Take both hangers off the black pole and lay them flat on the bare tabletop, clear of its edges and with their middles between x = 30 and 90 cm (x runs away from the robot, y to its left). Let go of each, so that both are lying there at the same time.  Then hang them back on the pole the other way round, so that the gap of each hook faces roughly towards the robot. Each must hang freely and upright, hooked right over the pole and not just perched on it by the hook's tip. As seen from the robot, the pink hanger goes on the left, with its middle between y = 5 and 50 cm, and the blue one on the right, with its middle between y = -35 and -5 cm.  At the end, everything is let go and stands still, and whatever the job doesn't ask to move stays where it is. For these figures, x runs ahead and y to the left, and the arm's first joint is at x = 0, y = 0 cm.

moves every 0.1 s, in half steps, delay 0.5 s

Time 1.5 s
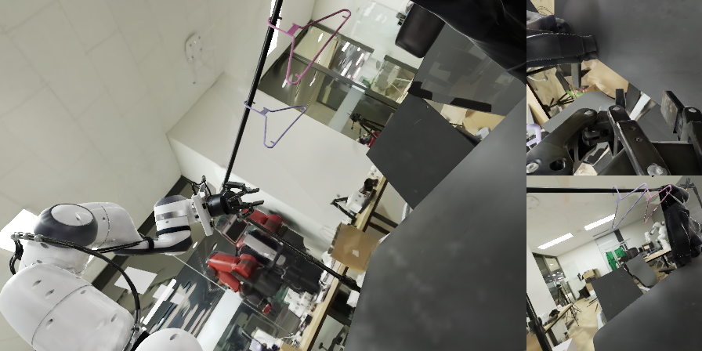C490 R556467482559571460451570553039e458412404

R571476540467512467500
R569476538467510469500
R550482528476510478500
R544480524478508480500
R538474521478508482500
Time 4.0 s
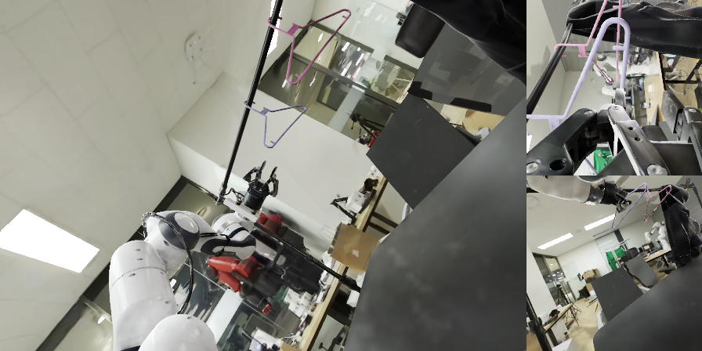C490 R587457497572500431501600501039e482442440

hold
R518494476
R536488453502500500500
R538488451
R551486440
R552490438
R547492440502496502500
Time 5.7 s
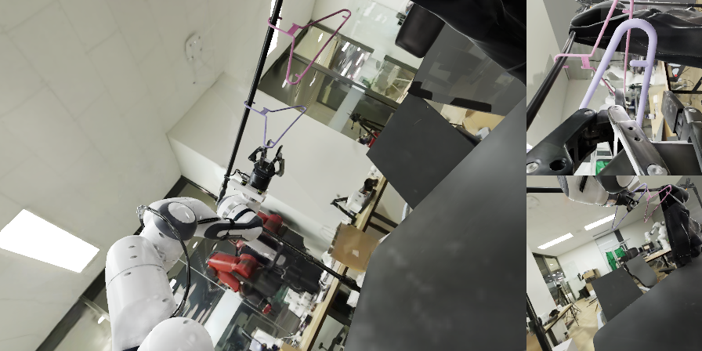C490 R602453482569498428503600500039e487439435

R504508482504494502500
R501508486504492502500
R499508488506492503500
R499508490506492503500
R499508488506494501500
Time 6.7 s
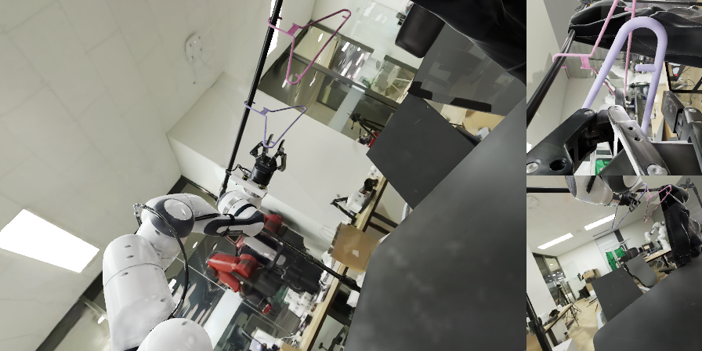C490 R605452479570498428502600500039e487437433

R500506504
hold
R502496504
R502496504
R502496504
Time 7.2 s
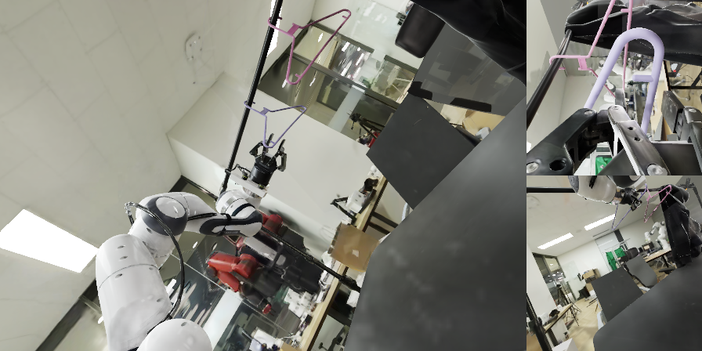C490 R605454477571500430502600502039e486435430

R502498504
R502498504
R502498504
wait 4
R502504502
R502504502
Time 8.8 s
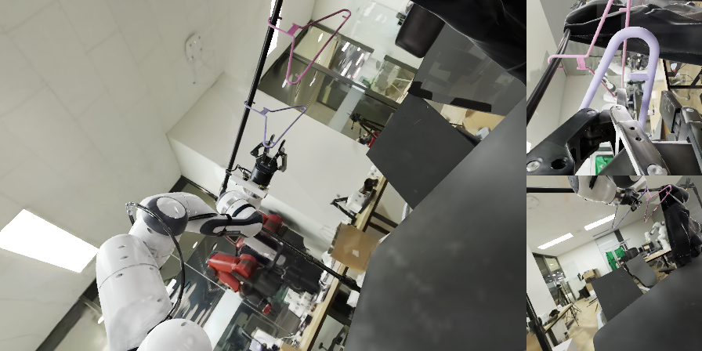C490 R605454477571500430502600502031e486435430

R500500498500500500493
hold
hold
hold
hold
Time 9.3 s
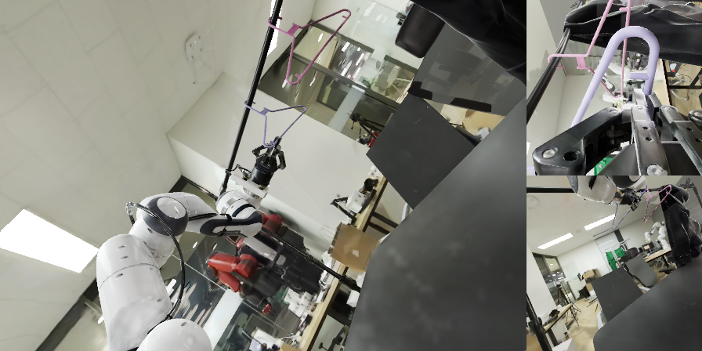C490 R605454477571500430502600502007e486435430

R500482498
R500464498
R500452498
R498446500
R496456500
R496470500
R494482499
R494488499
R494490499
R494490499
R496490498
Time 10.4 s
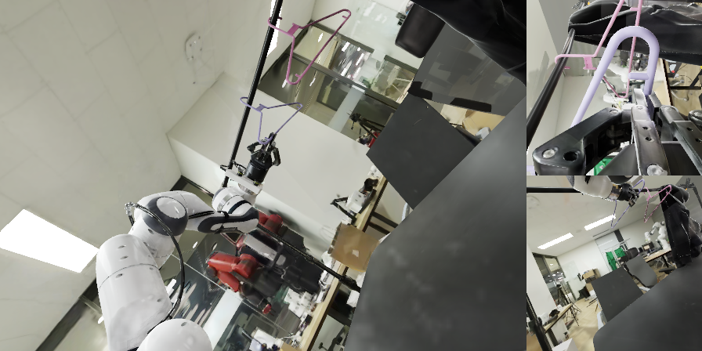C490 R606448477571501429501600502007e486435430

R496490498
R496492496
R498494496
R498498496
hold
hold
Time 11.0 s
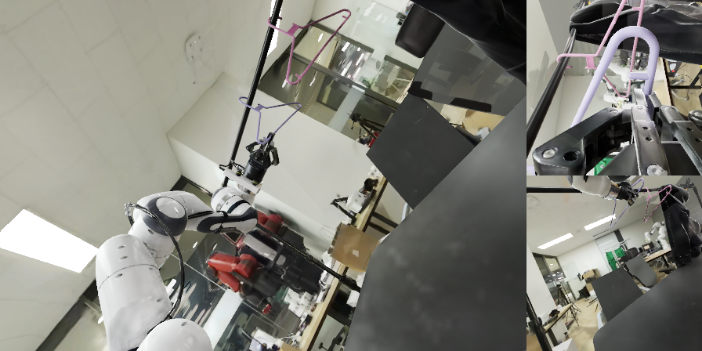C490 R605447478571501430501600503007e486435430

hold
hold
hold
hold
hold
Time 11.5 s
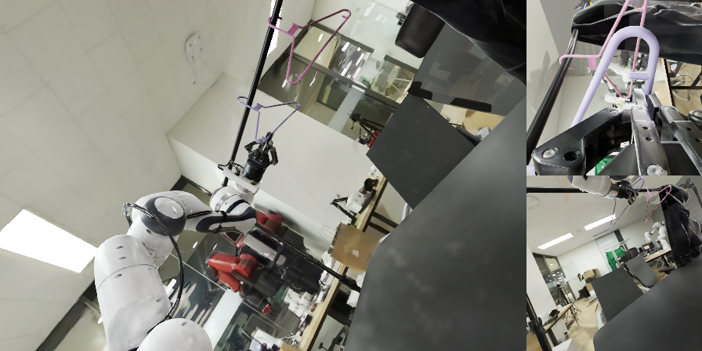C490 R605446477571501429501600502007e486434430

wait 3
R472498498
R442496493
R436494492
R417496487
R405500480
R394504477
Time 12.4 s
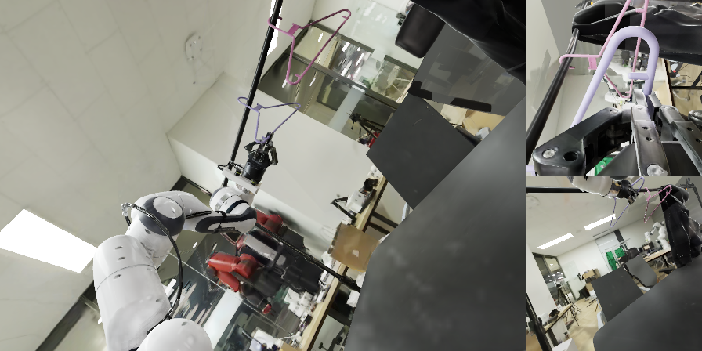C490 R605446477571500430501600501007e485433430

R416506478
R413516480506506501493
R411524482510508501493
R403532483512510499493
R412554492520514498493
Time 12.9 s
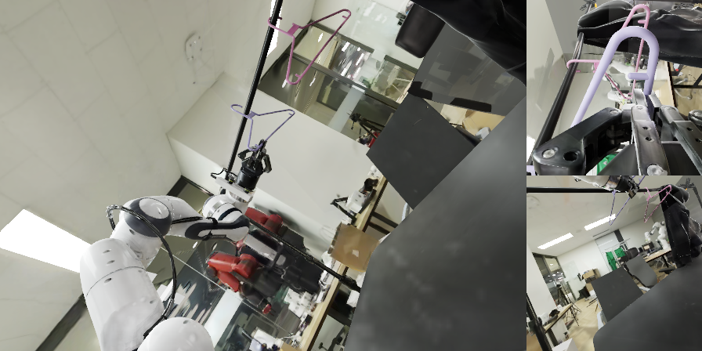C490 R594445477572499431502600501007e479428427

R428572500528520496493
R447572503528520496493
R461582509530524497493
R469592515532526497493
R474584520530526499493
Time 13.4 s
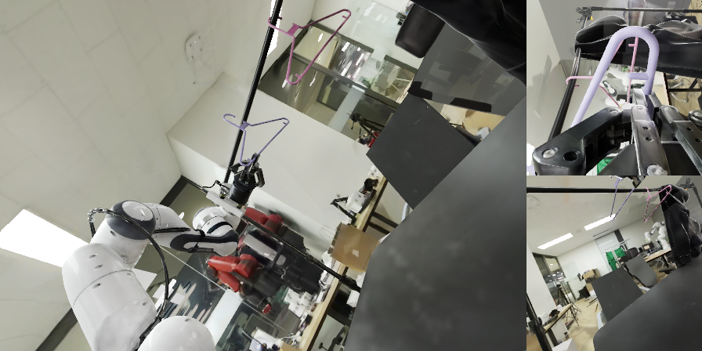C490 R579448475570501429502600504007e473423424

R474588526532528499493
R471592530536530499493
R473582528532528501493
R471584530534528501493
R469590529534530499493
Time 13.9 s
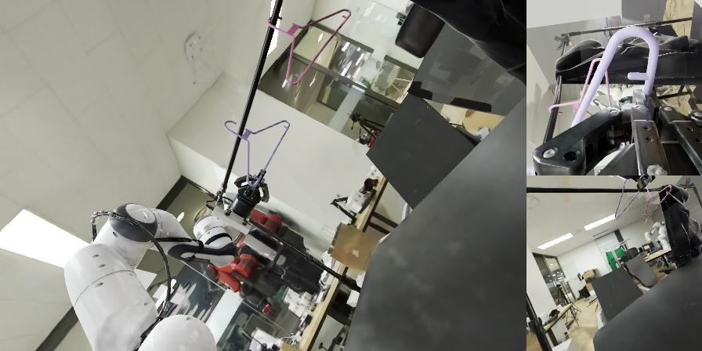C490 R571461474564512424507598521007e473424426

R471582528532526501493
R469586529532528501493
R469592529534528501493
R473584530532526501493
R475590532534526501493
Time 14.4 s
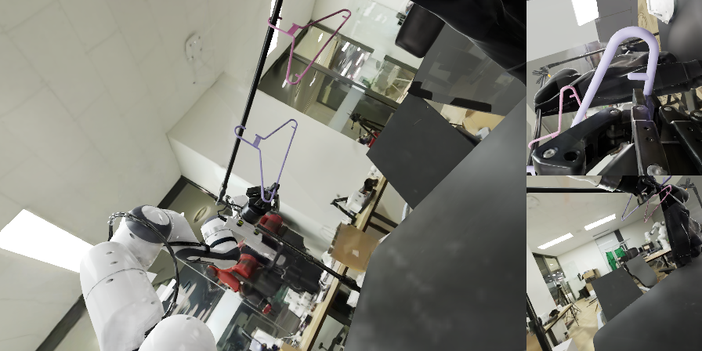C490 R567476476555526420513592538007e476429431

R477596532536526501493
R479588528534524503493
R479592528534526503493
R477596530536526501493
R477586528534524501493
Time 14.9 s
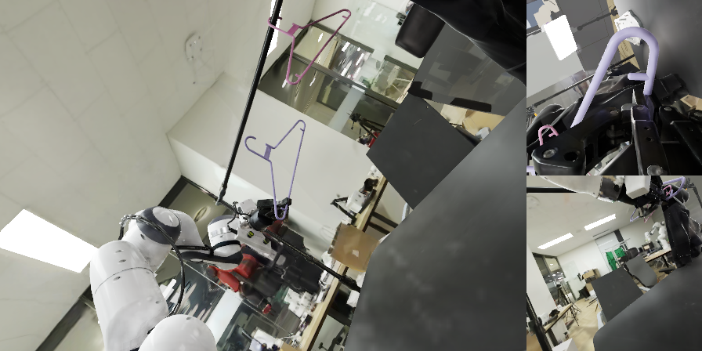C490 R562490479545539420521583552007e479433434

R473590528534524501493
R470594525534524501493
R470586521530522503493
R468588519532522503493
R466594521534524503493
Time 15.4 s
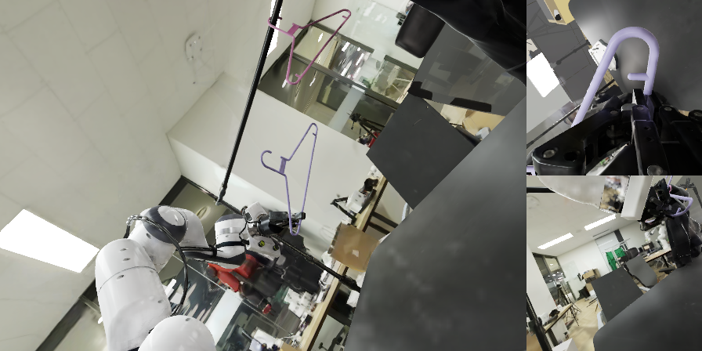C490 R558505482536554424531570564007e481435434

R468582519530522503493
R466582517532524501493
R462584519534524501493
R465572515530522501493
R461572513530522501493
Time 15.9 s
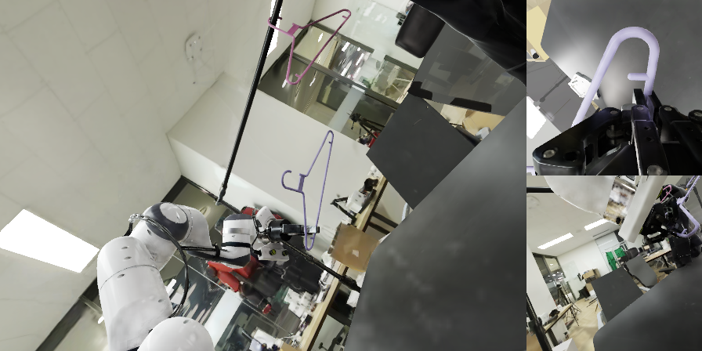C490 R555521486529567432541556572007e484435433

R461576515534524501493
R461566515530520503493
R461568513530522501493
R458572516532524501493
R461564515530522501493
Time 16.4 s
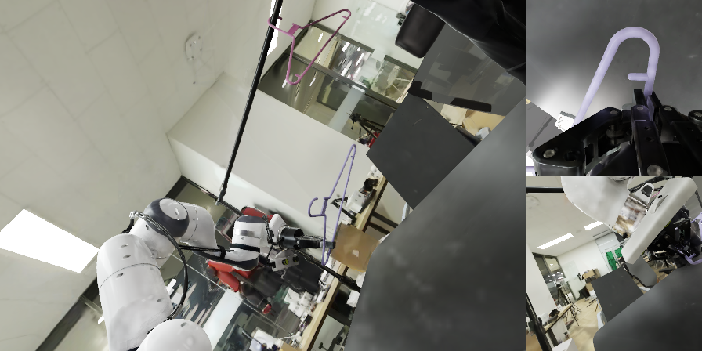C490 R552537489522579443551540576007e486435431

R461568515532522501493
R460572517534524501493
R465562515530522503493
R467566513528520502493
R471572515526520500493
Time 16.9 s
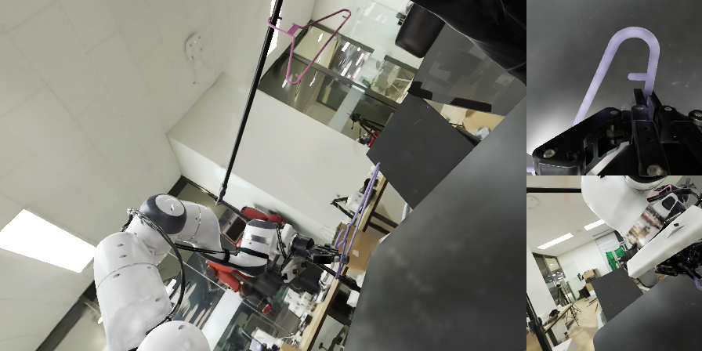C490 R548552492518588457561524575007e487433428

R473574516526520500493
R477584514520516502493
R483586515516512501493
R490582517510510501493
R496568518508506499493
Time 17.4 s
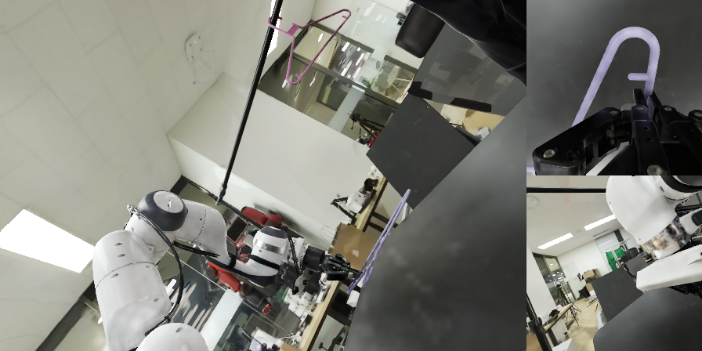C490 R543566494515595473570509571007e489433426

R498558520
R500548520
R500542518
R502536518
R504532518
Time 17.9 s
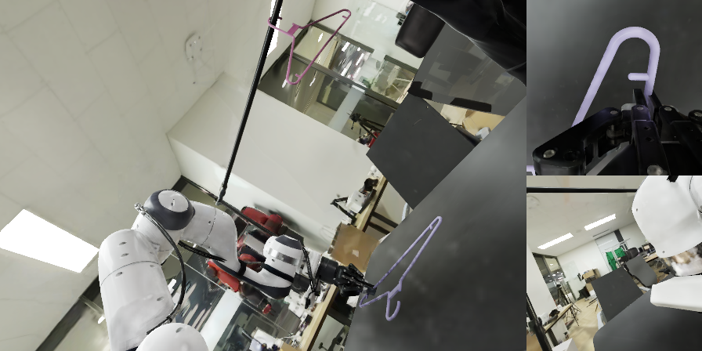C490 R539580494513598483576501565007e491436427

R506530521
R508530521
R508532523
R510528523
R510524525
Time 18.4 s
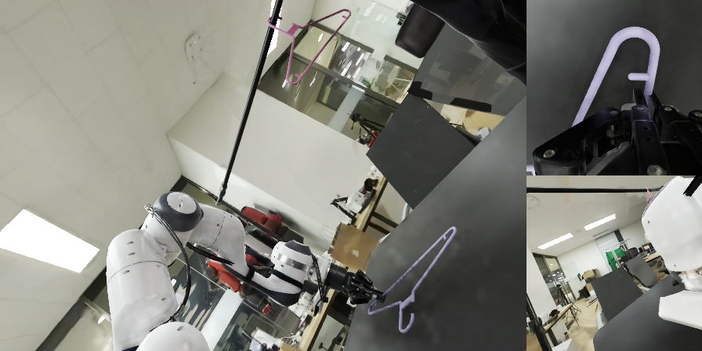C490 R538587494513598484577500564007e493440430

R510518525
R512514525
R512512525
R510512523
R508512521
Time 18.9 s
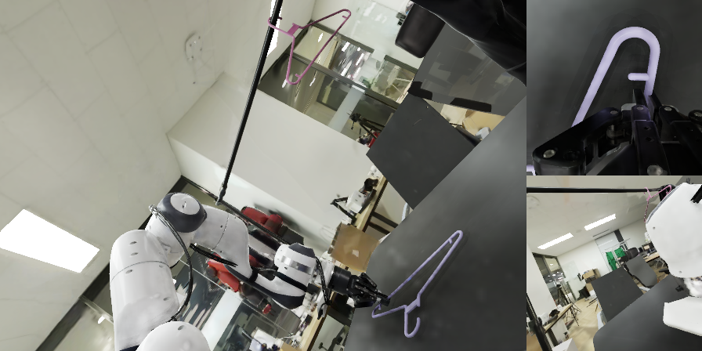C490 R538591493513598484577500564007e494441431

R505510512
R503506506
hold
R500496496
R501494494
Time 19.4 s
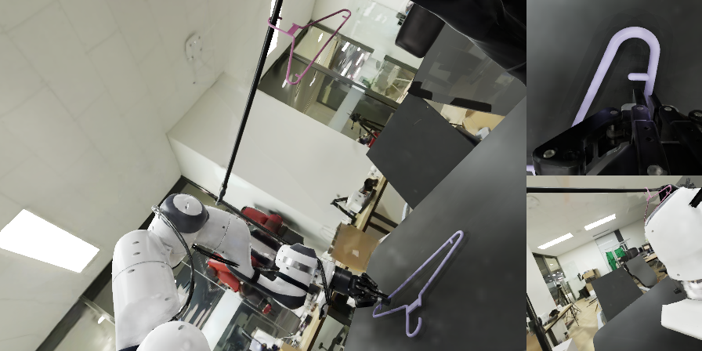C490 R539592495514598485577499564007e494443432

R498494496
R496494496
R496494498
R496494498
R496494498
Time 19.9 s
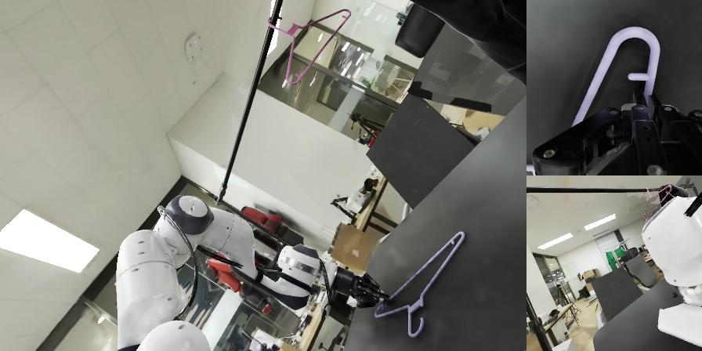C490 R540593497514598485577499564007e495445433

R496494498
R496494498
R496494498500500500533
R496496498500500502533
R496498496500500502531
R496500496500500502521
R496502498500500502512
R496502498
R496502498
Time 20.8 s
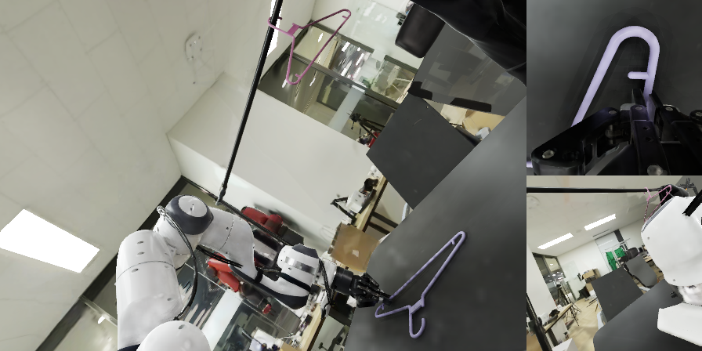C490 R540593497514598484577499564013e495445433

hold
hold
hold
hold
hold
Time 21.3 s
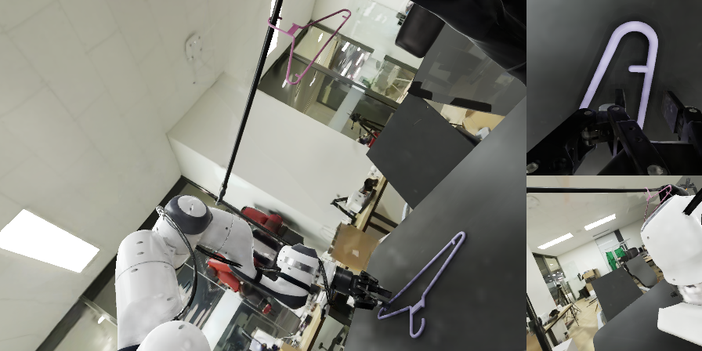C490 R540592497514598484577500564040e495444433

hold
R500466500
R500434500
R509392493496496502500
R517364485490492503500
R535356471479486506500
R550360460471482507500
R566374458465478511500
R576388463463474513500
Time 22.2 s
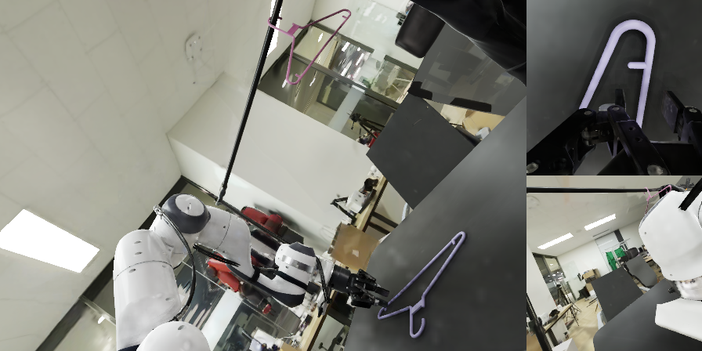C490 R540589497513598484577500564040e494442431

R581398467461474515500
R585404469461474515500
R589404470459474514500
R597408472459474512500
R605410473457472510500
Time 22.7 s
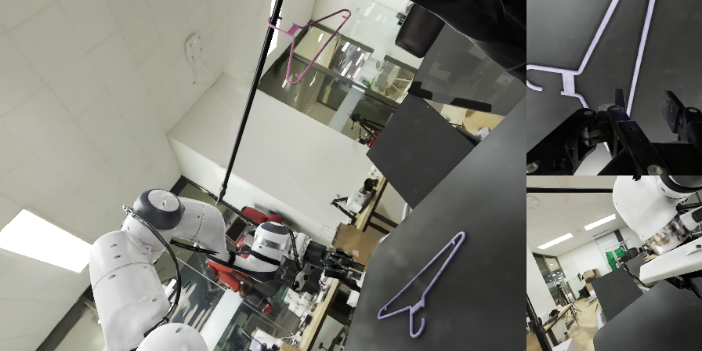C490 R547562489512594469571514569040e488432425

R607412475455470510500
R607410475453470510500
R606408477453472508500
R608406477453472508500
R608404477453472508500
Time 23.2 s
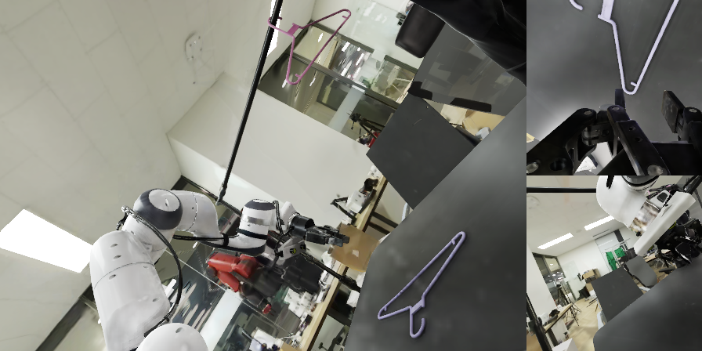C490 R559539479509585447557539573040e489433425

R607402475453472508500
R605402475453472506500
R603400475453472506500
R600396477453472506500
R598394477453472506500
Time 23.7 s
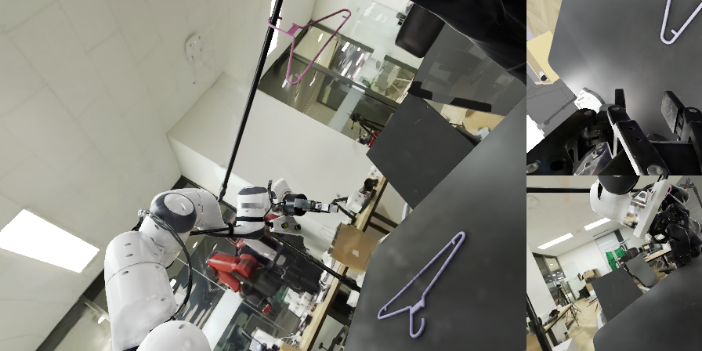C490 R574518469514568428539563567040e492439431

R596390476451472506500
R594388476451472506500
R592386476451472506500
R592386476451472506500
R594386478451470506500
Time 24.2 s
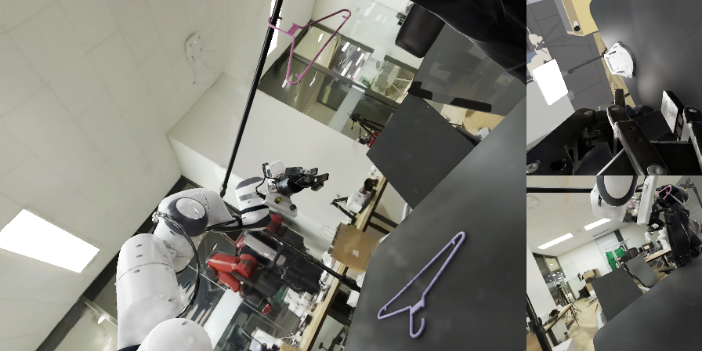C490 R590498460523548416522582553040e494446435

R596384480451468508500
R594380480451466508500
R584386481455468508500
R574396480459470508500
R551430492471476506500
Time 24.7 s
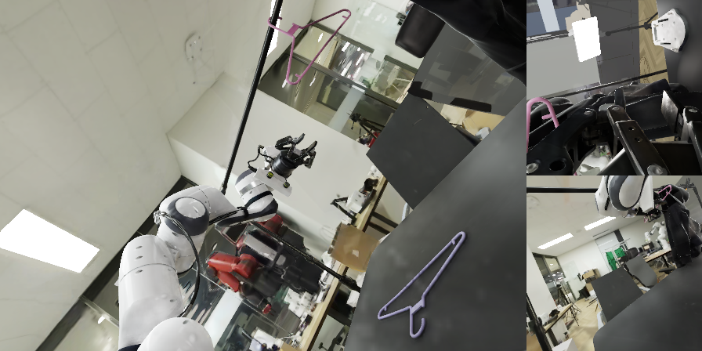C490 R606478451534526410509595530040e495447435

R530460505480482502500
R517482516488486499500
R512490523490488497500
R512492525490488497500
R512490525490490495500
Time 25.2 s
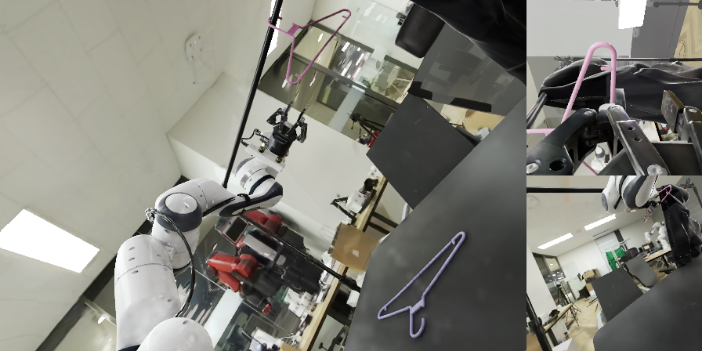C490 R621458444546506411499600507040e495444432

R506490521492492495500
R503492512496496498500
R504494504
R502496500
R502498498
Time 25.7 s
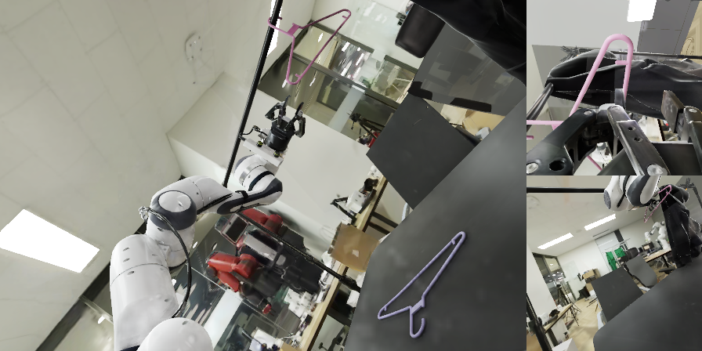C490 R623456443549503413497600502040e494442430

hold
hold
hold
hold
R514500475
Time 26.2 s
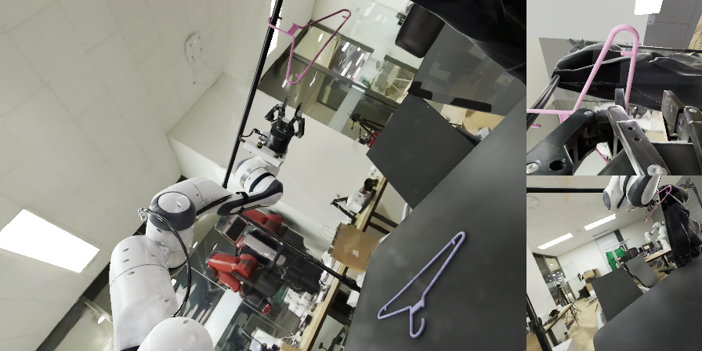C490 R623455445552500414498600499040e494442431

R531500448
R531500448
R536502433
R536504435
R534504437
R527504446
R522504456
R517504465
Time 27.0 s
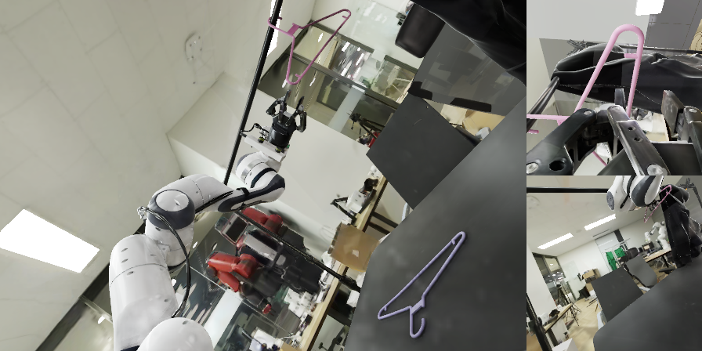C490 R627454440551500414499600499040e495441429

R515506471
R512506477
R510504479
R510504479
R510504479
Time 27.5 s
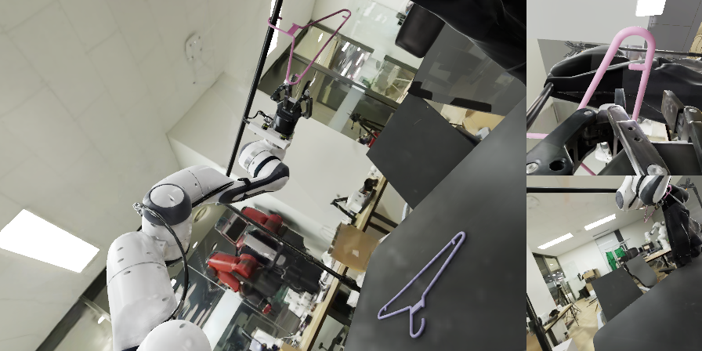C490 R633454429551500414498600499040e497440426

R510504479
R508504483
R505504488
R503504492
R503504494
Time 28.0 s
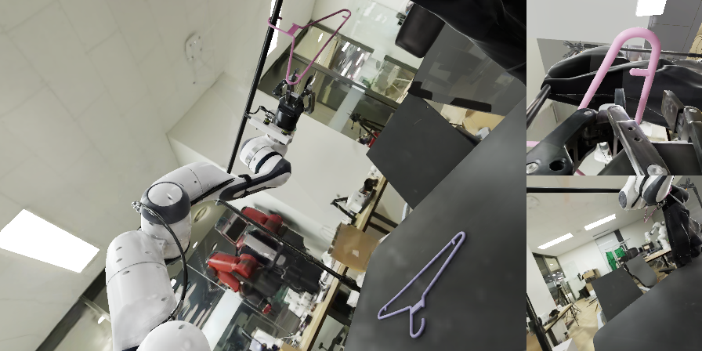C490 R635454426551500414497600499040e497439424

R503504494
R501504494
R500504496
R500502496
hold
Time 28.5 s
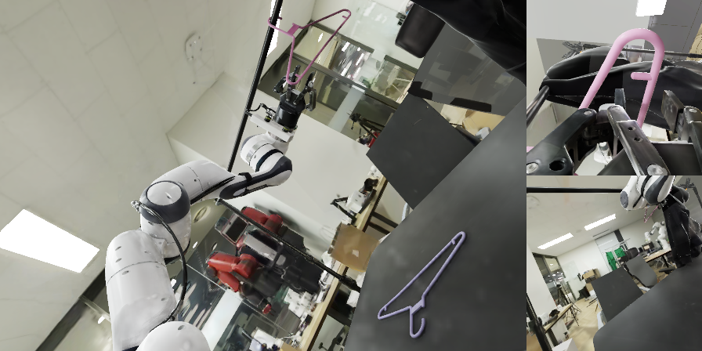C490 R636454424551500414497600499040e498439423

hold
hold
hold
hold
hold
hold
